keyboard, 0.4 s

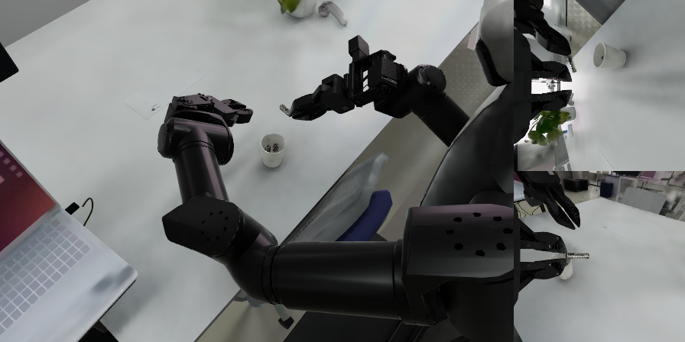R 98 778 664, -67 72 17, 73 68 1, 10. L -26 771 673, 51 59 62, -77 0 64, 16. Camera 936, 0 85 53, 100 0 0

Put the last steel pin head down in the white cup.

R> a22 r8 s19 k23 e2 l4 x10 L> x1
